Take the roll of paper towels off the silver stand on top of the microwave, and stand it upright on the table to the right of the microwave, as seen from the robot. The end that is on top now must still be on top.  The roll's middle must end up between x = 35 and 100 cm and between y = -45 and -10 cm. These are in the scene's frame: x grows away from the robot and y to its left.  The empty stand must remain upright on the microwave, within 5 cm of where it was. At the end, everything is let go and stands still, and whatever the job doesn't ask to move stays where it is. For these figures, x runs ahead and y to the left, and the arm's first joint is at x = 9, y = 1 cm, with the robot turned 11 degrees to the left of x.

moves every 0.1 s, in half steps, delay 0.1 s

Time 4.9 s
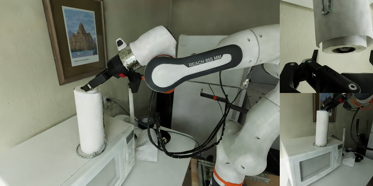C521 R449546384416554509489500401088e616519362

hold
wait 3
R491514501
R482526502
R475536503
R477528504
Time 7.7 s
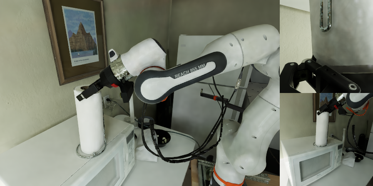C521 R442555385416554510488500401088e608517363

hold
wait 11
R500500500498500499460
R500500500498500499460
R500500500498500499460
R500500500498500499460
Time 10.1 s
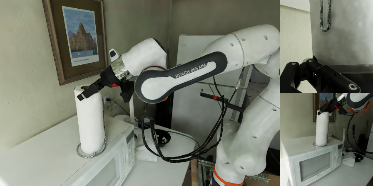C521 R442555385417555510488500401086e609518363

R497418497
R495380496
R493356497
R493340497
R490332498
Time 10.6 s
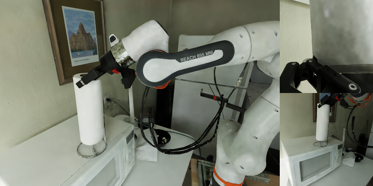C521 R444537385417555509489499401086e610518363

R487330501
R483332504
R480332507
R473334509
R468334511
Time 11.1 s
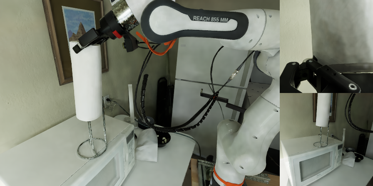C521 R446507384416554508490498401086e608518363

R465334512
R463350512
R461364511
R461408511
R460444510
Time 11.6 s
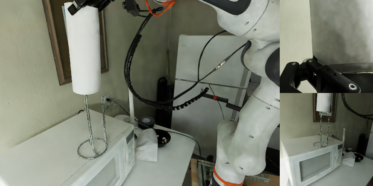C521 R447481384417555508490498401086e599516365

R462474509
R467488507
R474492505
R480490503
R482492502
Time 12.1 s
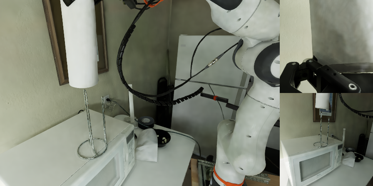C521 R443479385417555509489499401086e592516367

R489494502
R493498502
hold
hold
R504500500
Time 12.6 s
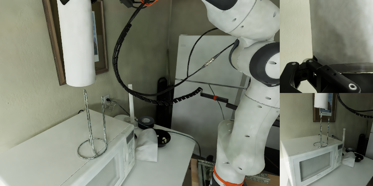C521 R441478385417554509488499401086e591516367

R504502500
R504502500
R503502499
R503502499
R503502499
R503502499
R503502499
R503502499
R503502499
R503502499
R503502499
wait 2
R523506513500506500490
R542506525500514500490
R566512541500524500490
R581516551500530500490
R590522554500532500490
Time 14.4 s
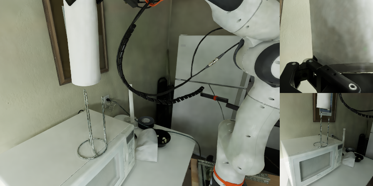C521 R448479390418555517480499402086e596516365

R572522541500524500490
R571530538500524500490
R570536540500528500490
R576540547502532501490
R560532538502524501490
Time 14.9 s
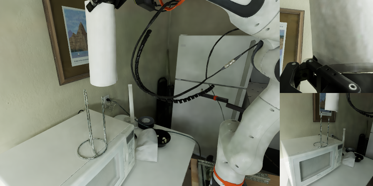C521 R462483398423556531463499407086e608518360

R563534537501524503490
R566536541501526503490
R572540547501530503490
R556532537503524503490
R558534538503526503490
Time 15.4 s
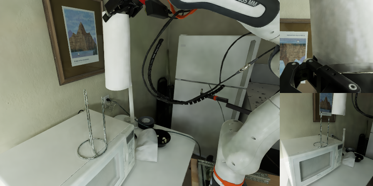C521 R474490405429557543448500414086e617520354

R560538538503528503490
R564544544502530505490
R553534535502524505490
R555538536502524505490
R556540537502526505490
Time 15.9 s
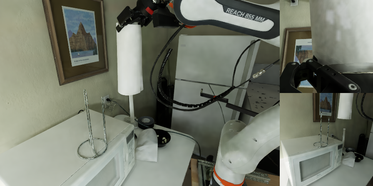C521 R486498412438557554435500424086e624524347

R561546543503530503490
R547534533503524503490
R549538534503524503490
R553542535503526503490
R559550540503530503490
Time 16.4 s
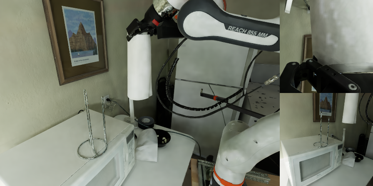C521 R496507418448557563423500436086e628528340

R548538531505524504490
R548542531505524504490
R550544532505526504490
R556552537505528504490
R544540530503522503490
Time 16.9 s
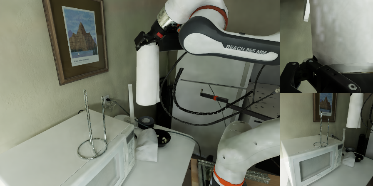C521 R506517425460557572413501451086e630533333

R544542530505522504490
R544544530505524504490
R549552534505528504490
R539542528506522502490
R539544528506524502490
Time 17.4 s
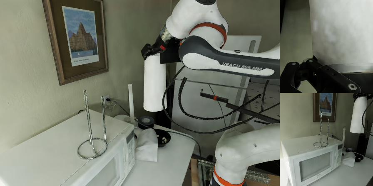C521 R517529431474557578406501467086e630537325

R540548529505524504490
R545556533505528504490
R535542526506522502490
R535546526506522502490
R535548526506524502490
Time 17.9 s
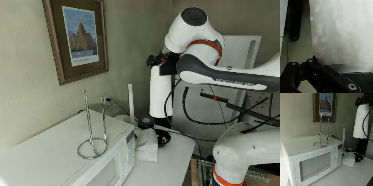C521 R524540435486558581402502482086e628541319

R540558529506526502490
R531544525506522502490
R530548522506522502490
R529550524506524502490
R533560526506526502490
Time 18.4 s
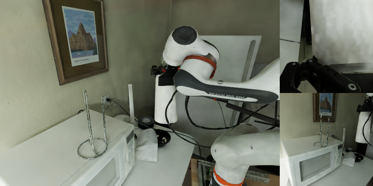C521 R532552439500557582400502499086e623543314

R526546523506520502490
R526550523506522502490
R524552522506522502490
R525562525506526502490
R518548520506520502490
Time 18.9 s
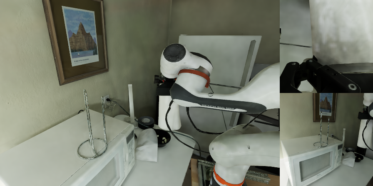C521 R539565443515557581401502516086e617544310

R515552521506520502490
R513558522506520502490
R514568525504524501490
R506556524504518501490
R503560525501520503490
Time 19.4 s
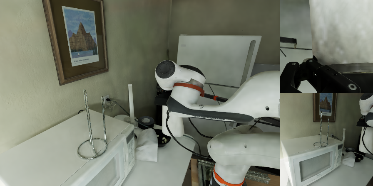C521 R546579445529556578406503533086e610544308

R501564524501520503490
R501576524501524503490
R495562519501518503490
R493568519499518502490
R491574518499520504490
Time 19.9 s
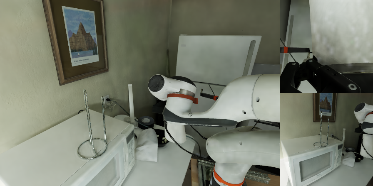C521 R551593448543554572413503549086e598540310

R493584519498522506490
R490570515498518506490
R485576516498510506490
R482582514497502507490e461468541
R482594512497498507490e463470541
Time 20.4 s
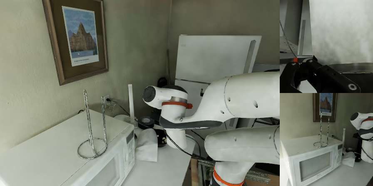C521 R553605450551553568419503559086e589537314

R483576511498496506490
R483578511498496506490
R480578512499494504490
R480578514499494504490
R480576512499494504490
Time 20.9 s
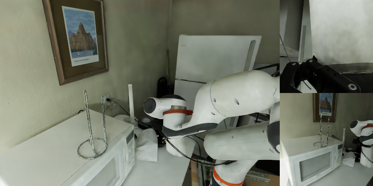C521 R555621451551554567419503559086e583533319

R479552511498496506490
R476544508498496506490
R472536506498494506490
R472536506498494506490
R472534506498494506490e481482533
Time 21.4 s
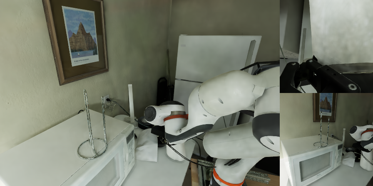C521 R556628451551554567419503559086e578532322

R474530507498494506490e483482534
R472530506498494506490
R472530506496494505490
R473528504496496505490
R473524504498496506490
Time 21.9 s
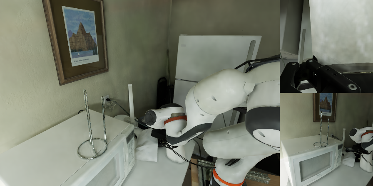C521 R556633451551553567419503559086e576530325

R470516506498496506490
R470510506498494506490
R468508505497494507490
R468508505497494507490
R468508505497494507490
R468508505497494507490
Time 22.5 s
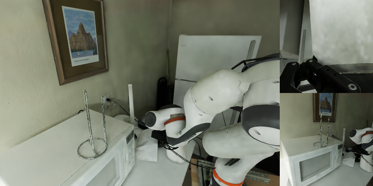C521 R556634452551553568419503558086e574530326

R471508504497496507490
R476508501498498506490
R483508500
R490506498
R496506499
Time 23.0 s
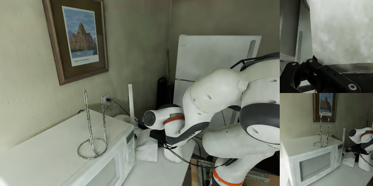C521 R553634452549555568418502557086e574530327

R499506497
R500506496
R500506496
R499504502500500500514
R499502508
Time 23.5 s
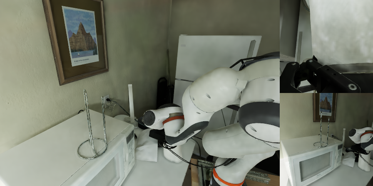C521 R552634453548555568418502557086e573529328

R499502508
R502502505
R501492496
R500484489
R492470476
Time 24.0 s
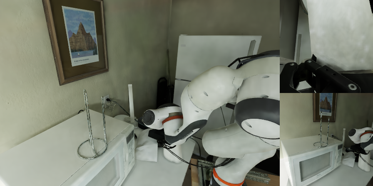C521 R550636453547557568418500557088e574529329

R487460461504500495500
R478434440502500494500
R473410425503502493500
R473386421503500493500
R475374422501500492500
